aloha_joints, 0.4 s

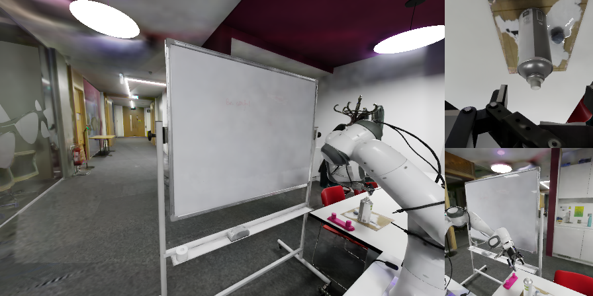R joints 26 46 -74 -130 34 161 32, 350 -519 224, -10 -59 -80, 99 -16 -1, 88. Camera -43 806 639, 86 -49 -14, -49 -87 4
[0.446, 0.794, -1.295, -2.263, 0.597, 2.807, 0.567, 1.00]

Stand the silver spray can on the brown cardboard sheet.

[0.463, 0.814, -1.313, -2.262, 0.574, 2.795, 0.618, 1.00]
